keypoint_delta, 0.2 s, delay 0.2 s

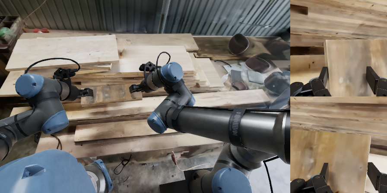R 9 616 458, -42 85 32, 88 30 36, 62. L -254 619 412, 23 85 48, 95 -30 8, 62. Camera 849, 7 82 57, 100 -9 0

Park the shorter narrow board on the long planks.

R514521493503500504495499499 L518522499500500498508498502
